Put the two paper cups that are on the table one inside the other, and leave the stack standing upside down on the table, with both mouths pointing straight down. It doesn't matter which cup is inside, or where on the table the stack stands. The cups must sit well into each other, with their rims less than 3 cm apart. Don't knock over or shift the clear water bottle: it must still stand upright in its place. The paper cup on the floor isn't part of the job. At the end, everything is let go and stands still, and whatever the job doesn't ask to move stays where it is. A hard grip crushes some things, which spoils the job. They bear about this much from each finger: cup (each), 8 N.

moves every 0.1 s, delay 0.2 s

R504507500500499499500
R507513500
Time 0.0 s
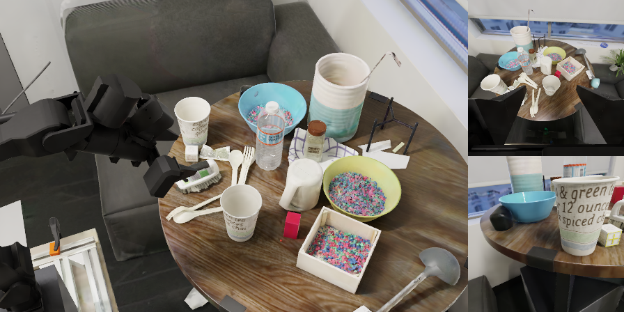C549 R481673401572562532541499409086

R514533500501496498500
R520547500502494496500
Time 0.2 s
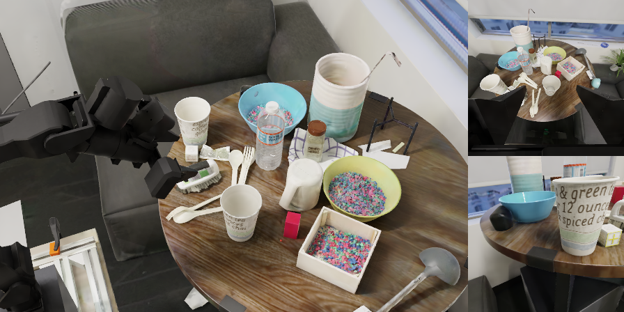C549 R482675401572562532541500409086

R524557500503494495500
R524556501503494494500
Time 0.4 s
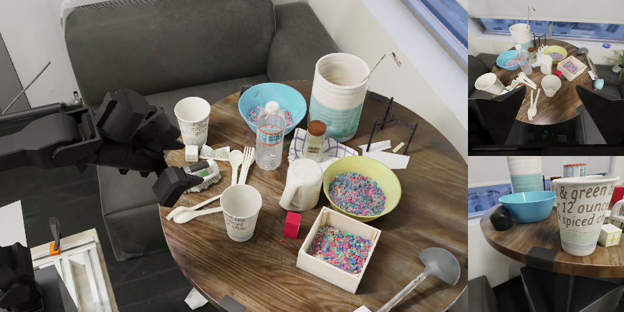C549 R486685401572559536545500411086

R520556500503495495500
R515555500503495495500
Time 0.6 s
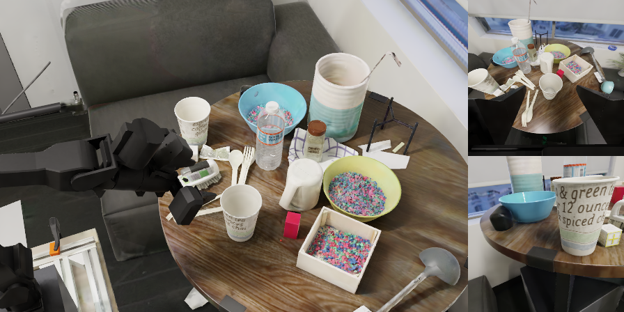C549 R489694401573557539547500412086

R508539500502497496500
R503523501
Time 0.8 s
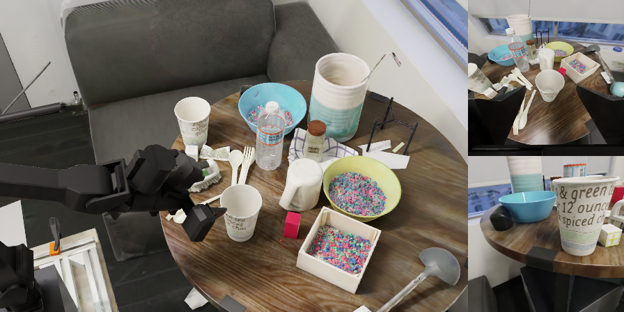C549 R494708401573553543551500414086

R500508501
R500503500
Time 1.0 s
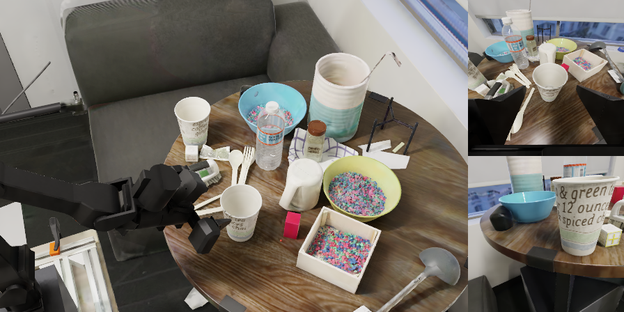C549 R494713401574551545552500414086

hold
hold
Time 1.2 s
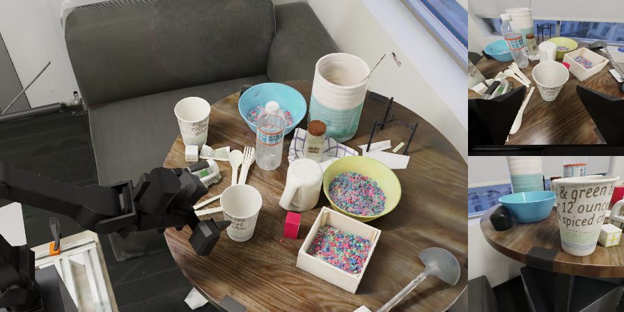C549 R494714401574551545552500414086

R500504500501500498500
R501509500502500497500
R506521504503500494500
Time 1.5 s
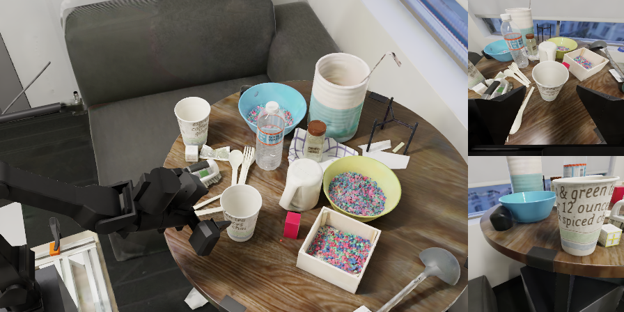C549 R494714401574550545552500414086

R511530506505500492500
R516535510506499490500
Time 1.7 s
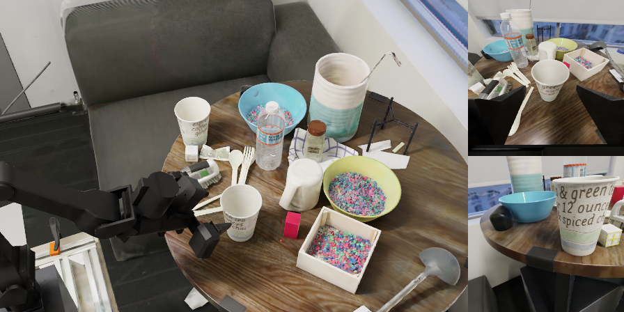C549 R495718401576547546552499414086

R520535512506500490500
R521533514506500491500
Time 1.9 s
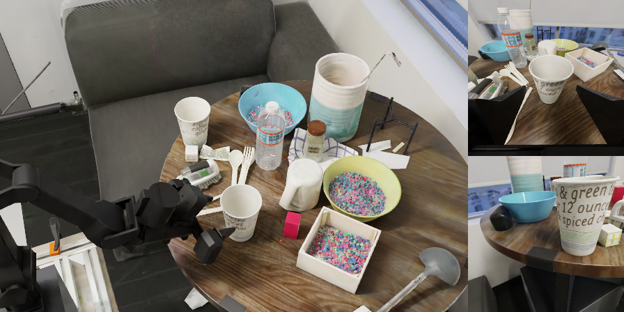C549 R497724402578541547552499414086

R521531513506500492500
R517518510504500495495
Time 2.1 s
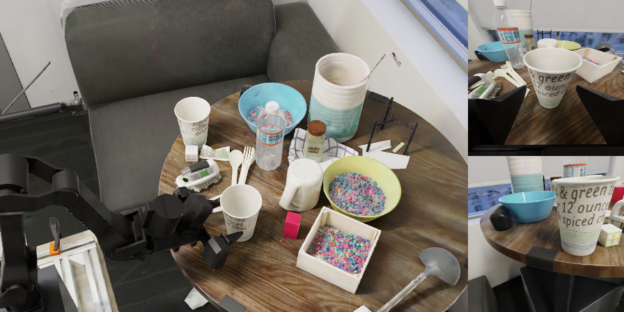C549 R502733406581532549552500415086

R511507507501500497495
R505500504500500499495
